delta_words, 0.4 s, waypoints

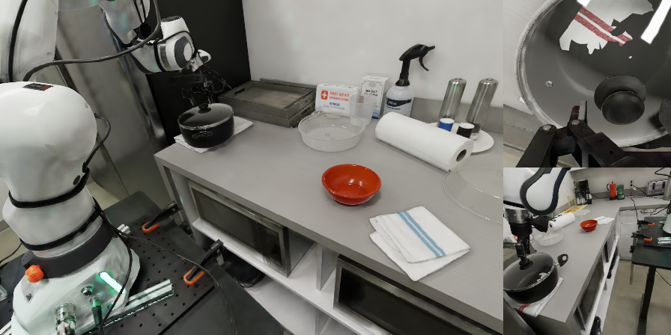R -258 383 1076, 4 96 28, -99 1 13, 67. Camera 562, -7 56 82, 99 12 0

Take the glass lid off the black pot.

R down 23 away 14 tipaway 1 open 1
